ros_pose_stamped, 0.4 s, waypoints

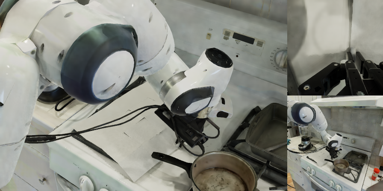R 589 149 10, -5 23 -97, -15 96 24, 8. Camera 66 -388 804, 45 62 -64, 81 -58 0
pose: {position: {x: 0.5885, y: 0.1490, z: 0.0104}, orientation: {x: 0.077, y: -0.990, z: -0.118, w: 0.018}}
gripper: {position: 0.0082}

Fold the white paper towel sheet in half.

pose: {position: {x: 0.5873, y: 0.1568, z: 0.0502}, orientation: {x: 0.079, y: -0.994, z: -0.079, w: 0.007}}
gripper: {position: 0.0005}
